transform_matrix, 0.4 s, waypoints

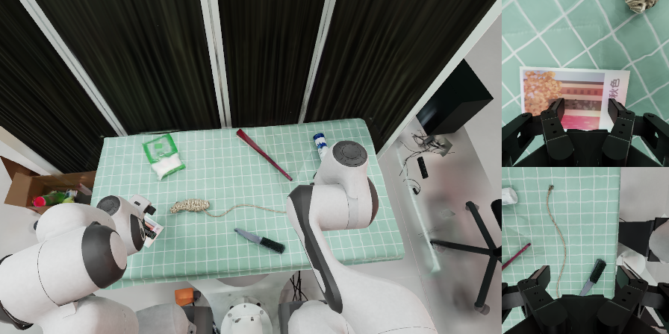R 325 -245 304, -1 -1 -100, -100 -4 1, 85. L 339 363 16, 2 0 -100, -52 -85 -2, 58. Camera 51 -33 1179, 42 -2 -91, -4 -100 0
right matrix: 0.038 -0.999 -0.009 0.325 -0.999 -0.038 -0.009 -0.245 0.008 0.010 -1.000 0.304; gripper: 0.085
left matrix: 0.852 -0.524 0.022 0.339 -0.524 -0.852 0.005 0.363 0.016 -0.016 -1.000 0.016; gripper: 0.058

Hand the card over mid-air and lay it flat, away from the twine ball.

left matrix: 0.983 -0.184 -0.001 0.336 -0.184 -0.983 -0.006 0.422 0.000 0.006 -1.000 0.009
